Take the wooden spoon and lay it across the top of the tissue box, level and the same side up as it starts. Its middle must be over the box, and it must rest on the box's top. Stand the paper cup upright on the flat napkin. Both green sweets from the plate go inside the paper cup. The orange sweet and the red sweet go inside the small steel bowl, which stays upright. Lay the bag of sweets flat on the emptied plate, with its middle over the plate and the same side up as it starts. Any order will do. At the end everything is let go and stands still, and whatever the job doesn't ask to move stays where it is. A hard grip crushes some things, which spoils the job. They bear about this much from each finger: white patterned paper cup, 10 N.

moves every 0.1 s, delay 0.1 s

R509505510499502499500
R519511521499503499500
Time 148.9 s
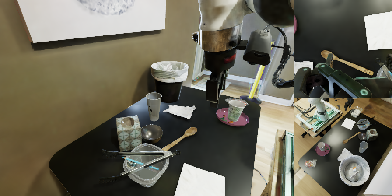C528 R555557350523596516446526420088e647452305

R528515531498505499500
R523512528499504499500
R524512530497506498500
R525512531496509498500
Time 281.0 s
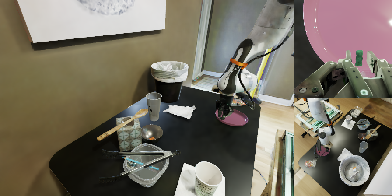C528 R615640439500600500520500402022e626478382

R502499498500500500486
R502499499
R502499499
R502499499
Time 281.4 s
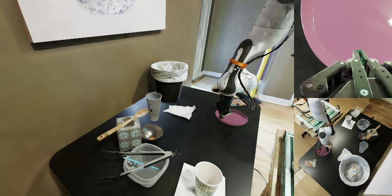C528 R615640439500600500519500402008e626478382

R502499499
R502499499
R502499499
R502499499
hold
R501492499
R500485499
R500470499
R498457499
R498461498
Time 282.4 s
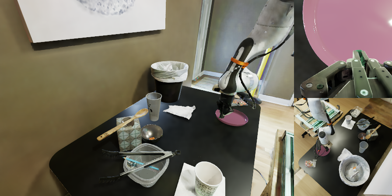C528 R616637440500600501519501402008e627476380

R498470497
R499482495
R499491495
R498496497
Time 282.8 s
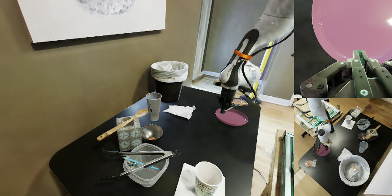C528 R616630439500600501519501402008e628471375

R498499499
R498500501
R498500502
R499500502
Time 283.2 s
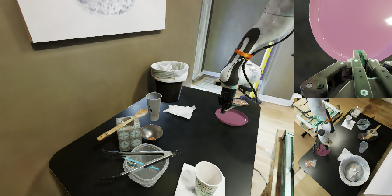C528 R615629438500600500519500402008e628470375

R500500502
R501500503
R501500503
R501500503
R501500502
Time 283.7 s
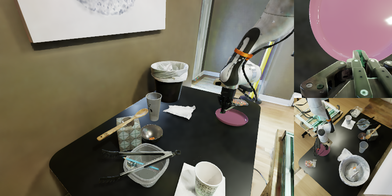C528 R615629439500600500520500402008e628470375

hold
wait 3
R494499491
R489496482
R483493472
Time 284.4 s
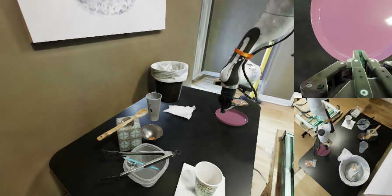C528 R614629438499600500520500402008e628470374

R479490464
R476487460
R475485459
R476484459503502499500
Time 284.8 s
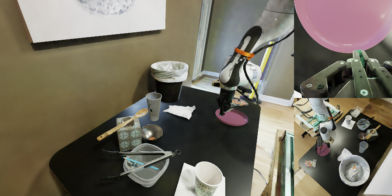C528 R608627429500600497522497402008e626467370

R477484459503502500500
R478485459503502500500
R479485460503503500500
R479485460503503500500
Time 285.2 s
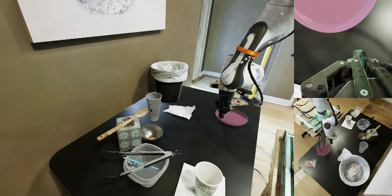C528 R601624417500600497522497402008e623463363

R478485461503503500500
R478484461503502501500
R478484461503502501500
R478484461503502501500
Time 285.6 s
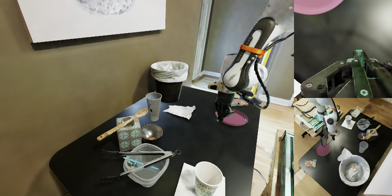C528 R595621407501600497522497402008e622459356

R478484461504503501500
R478484461504503501500
R478484461503503501500
R478484461503502501500
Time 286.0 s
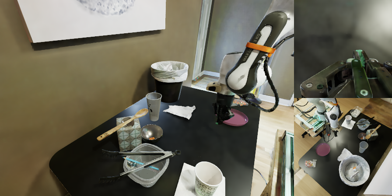C528 R588618396501600497522497402008e621456348

R479484461503502501500
R479484461503503501500
R480483460502503501500
R480483460502503501500
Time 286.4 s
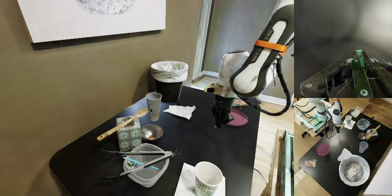C528 R581615385501600499522499402008e622454341

R480483460501503501500
R480484460501503501500
R480485459501503501500
R480486459501504501500
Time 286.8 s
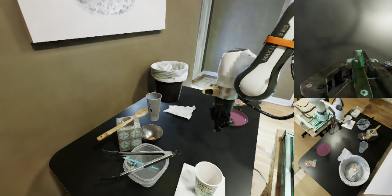C528 R575611374501600499523499403008e623452333

R480486459501504501500
R480487459501504501500
R480487459501503501500
R480488459500503502500
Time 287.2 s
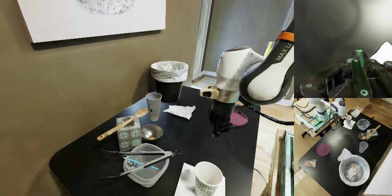C528 R568608363501600500523499403008e625451326

R480489459500504502500
R480490459500504502500
R480491459500504501500
R480491459500503501500
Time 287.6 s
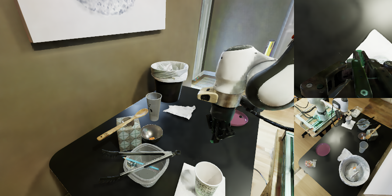C528 R562606352501600500522500403008e627451321

R478491460500503501500
R478492462500503501500
R478492463500504501500
R480493466499504501500
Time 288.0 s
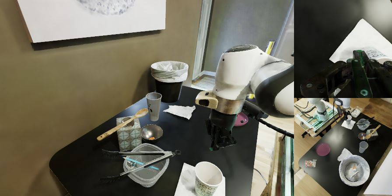C528 R557604341501600501523501403008e627451318

R481494469499504501500
R483495472499504501500
R484495474499503501500
R489497480499503501500
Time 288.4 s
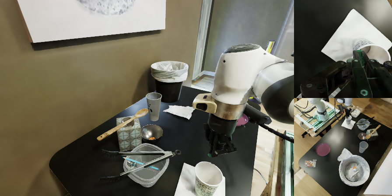C528 R553603334501600501522501403008e627451316

R490498481498503501500
R491498482498503501500
R491499484498503501500
R491499483498503501500
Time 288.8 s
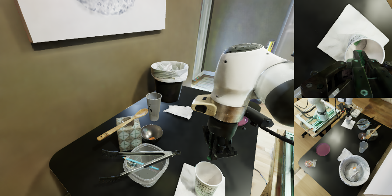C528 R551602331500600502523501403008e627451315

R491499483498503500500
R492500483498504500500
R491500483498503500500
R491500483498503500500
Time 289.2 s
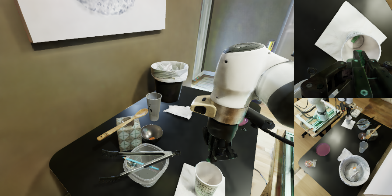C528 R550601329500600502522502402008e627451315

R492501485498503500500
R494501488498503500500
R495502490498503500500
R496502491498503500500
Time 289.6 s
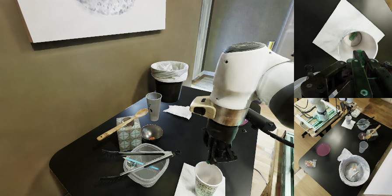C528 R549601327500600502522501402008e627451315

R496502491498503500500
R496502491
R496502493
R497502495
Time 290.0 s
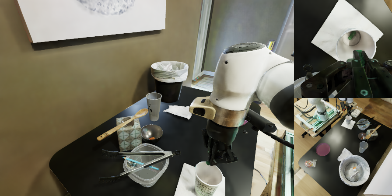C528 R548601325500600501520501402008e626451315

R498501498
hold
hold
hold
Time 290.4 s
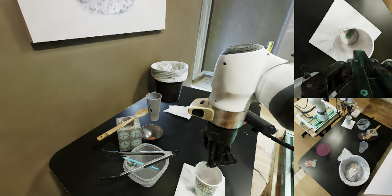C528 R548602325501600500519500402008e626451316

hold
hold
R501509501
R501519502
R501527502
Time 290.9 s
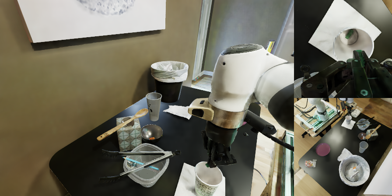C528 R547602324500600499519499402008e624451317

R501533503
R501534503
R501533502
R499524501
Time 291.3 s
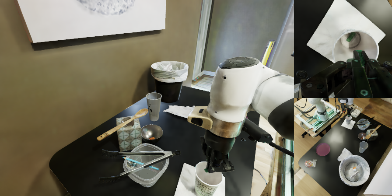C528 R548611325501600501520501402008e616453324

R498520500
R496517500
R496513500
R496512498
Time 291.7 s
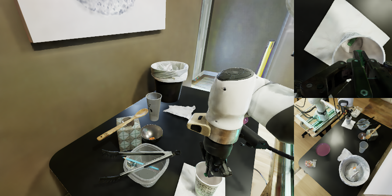C528 R549616326501600500519500402008e610455329

R496511497
R496511496
R497511496
R497511496
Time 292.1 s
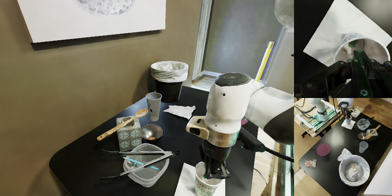C528 R549619326501600500519500402008e606457332

R497510497
R497507497
R497504497
R497502497
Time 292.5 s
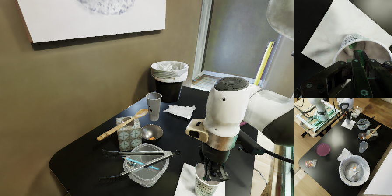C528 R549621326502600500518500402008e603458333

R497500497
R497500497500499502509
R498500497500499502509
R499500497500499502506
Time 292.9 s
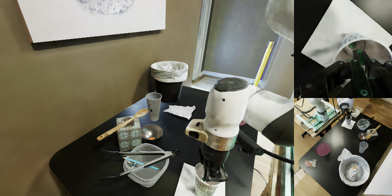C528 R548621326501600500519500402017e603459333

R500500498
hold
hold
hold
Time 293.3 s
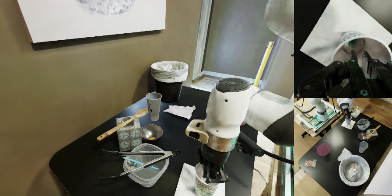C528 R547621325500600500519500402016e603459333

hold
hold
hold
hold
hold
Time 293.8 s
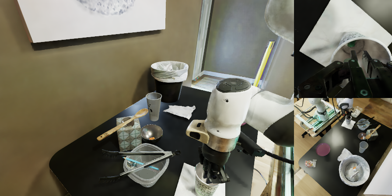C528 R548621325500600500519500402016e603458333

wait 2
R500487501
R500475501
R501454502500499500540
R505437508502498499540
R512437518503497499540e581476430
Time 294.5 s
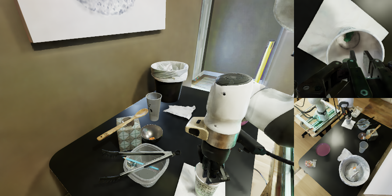C528 R546614323499600497517497401030e611456328

R519440526504497499534e580483432
R526453535504497499524
R530466540503497499515
R532477542501497499505
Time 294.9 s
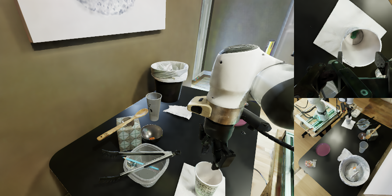C528 R549600332499600501517501401064e627451315

R526486532499497499500
R525489531
R525490532498498499500
R527490537
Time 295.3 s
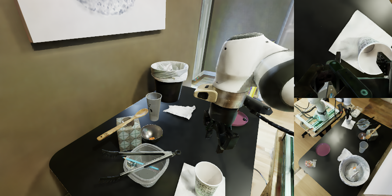C528 R556597343499600501518502402064e635451311

R523491531498499499500
R525493532499500499500
R527495533
R531496538499500499500
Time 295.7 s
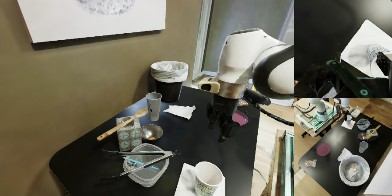C528 R561595352498600501515501401064e638451311

R527497532
R528499533499500498500
R529502534
R532504537499500498500
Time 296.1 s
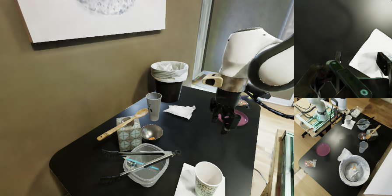C528 R569595362499600501513501401064e639451311

R527503531
R527505532
R527507534499499499500
R530510538
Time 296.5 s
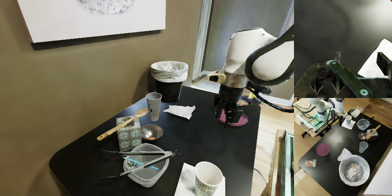C528 R576596372500600501510501401064e638450313

R525510532499499500500
R526512533499500500500
R526512535
R529513539499500499500
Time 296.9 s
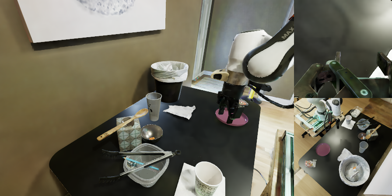C528 R584598381499600501508502400064e637450316

R523511534
R523511536498499500500
R523512538498499500500
R527512542498500500500
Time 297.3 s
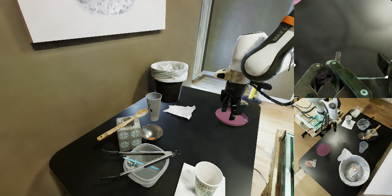C528 R591600389499600501506501400064e635450322

R523511536
R524512537
R524512539499499499500
R528513542499500499500
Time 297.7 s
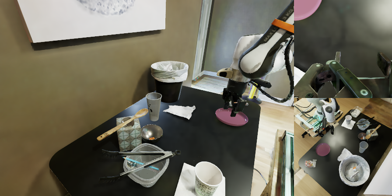C528 R598602399500600501503501400064e633451329

R524512536
R525513537
R526513539498499500500
R529513543499500500500
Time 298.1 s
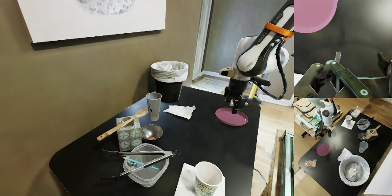C528 R606604408500600501501501400064e632452337

R525512537
R525513538
R526513538499499500500
R528513542499500500500
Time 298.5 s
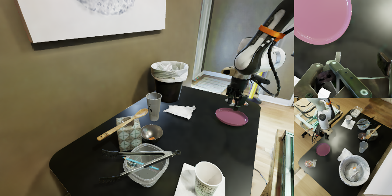C528 R613606418500600501499501400064e632453344

R524512536
R525513537
R526513538498500501500
R528513541
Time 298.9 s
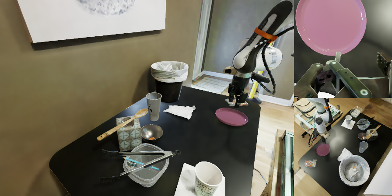C528 R621608428501600502497502400064e632456351

R523512535
R524513535497500502500
R524513535496501502500
R527513538496501502500
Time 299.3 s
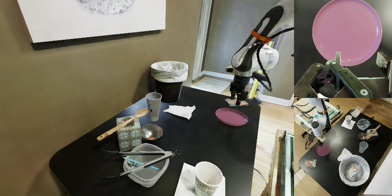C528 R628610437501600503494503400064e632459358

R522511532497500502500
R523512534497500502500
R523512535497500502500
R526513538497501502500
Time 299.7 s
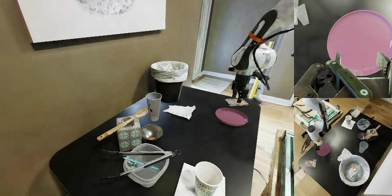C528 R636612447502600503492503400064e634463365

R522512532497500502500
R523513534497500503500
R523513535497500503500
R525513539497501503500
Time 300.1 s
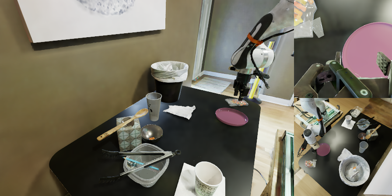C528 R644613456503600503489503401064e635467371

R520512533497500503500
R519512532497500503500
R518512531497499503500
R519512532497499504500
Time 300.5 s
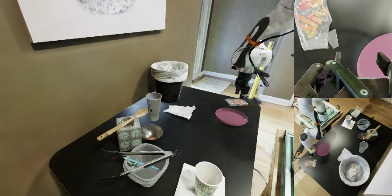C528 R651615465503600502487503401064e638472377

R520511533497499504500
R519512532497499504500
R517512530497499504500
R514512527498498504500
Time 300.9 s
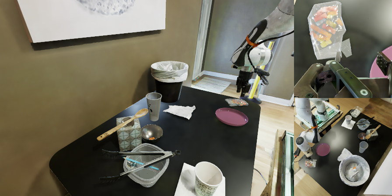C528 R658616473504600502486502401064e640476382

R512511525498498504500
R506510517498498504500
R504509515498498505500
R503508514498498505500
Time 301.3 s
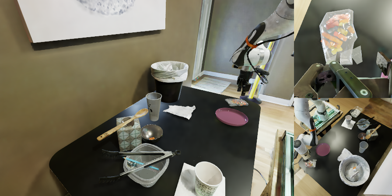C528 R662617479504600502486502401064e641480385

R502507512498498505500
R502507511498498505500
R502508510498498505500
R501508510498498505500
